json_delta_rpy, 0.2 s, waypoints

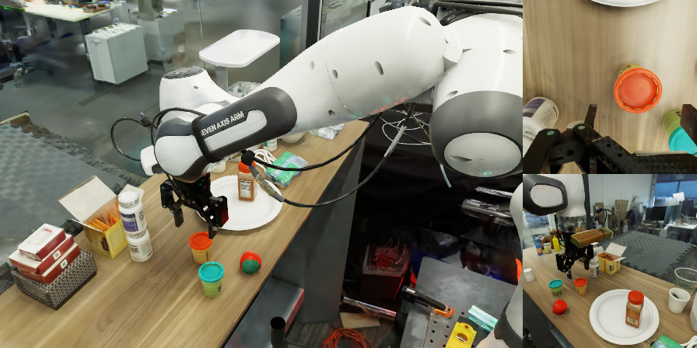R 643 95 89, 1 2 -100, -100 -4 -1, 74. Camera 201 630 702, 39 -72 -57, -88 -47 0

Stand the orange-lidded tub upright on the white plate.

{"arm": {"position": {"x": -4.1, "y": -7.0, "z": 3.0}, "rotation": {"roll": -1.5, "pitch": 0.2, "yaw": -1.0}}}
